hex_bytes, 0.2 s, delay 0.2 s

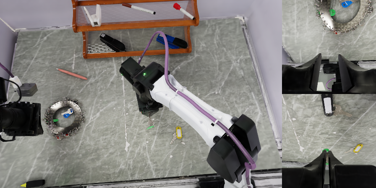R 25 665 148, -1 100 1, 98 1 20, 7. L -361 611 76, 1 99 16, 100 0 -1, 41. Camera 748, -1 95 31, 100 1 0

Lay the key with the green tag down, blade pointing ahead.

8687858B78047FF801FFF8008008008008008008F2
